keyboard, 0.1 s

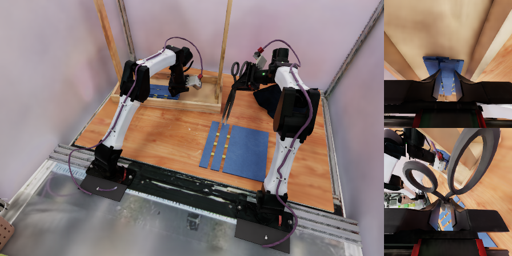R 191 619 752, -76 43 48, 62 70 36, 25. L -89 762 872, 10 99 10, -14 12 -98, 35. Camera 810, 0 77 64, 100 0 0

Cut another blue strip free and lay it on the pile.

R> r1 x25 L> x16
